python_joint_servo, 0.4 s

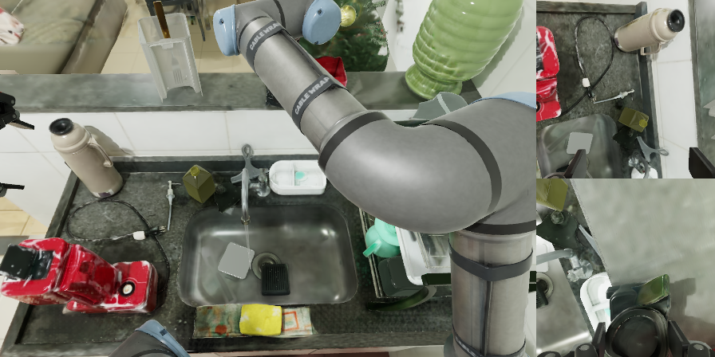R joints -66 -128 -57 -86 90 -46, 737 -87 334, 0 0 -100, 94 -34 0, 56. L joints -45 -53 -111 -87 71 -42, 367 323 536, 46 -1 -89, 88 -11 45, 87. Camera 83 -30 901, 55 -2 -84, -3 -100 1
right.servo_j([-1.156, -2.227, -0.991, -1.500, 1.574, -0.809])
right.gripper.move(0.056)
left.servo_j([-0.791, -0.918, -1.939, -1.514, 1.235, -0.741])
left.gripper.move(0.087)

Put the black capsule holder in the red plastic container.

right.servo_j([-1.156, -2.222, -0.953, -1.541, 1.574, -0.800])
right.gripper.move(0.015)
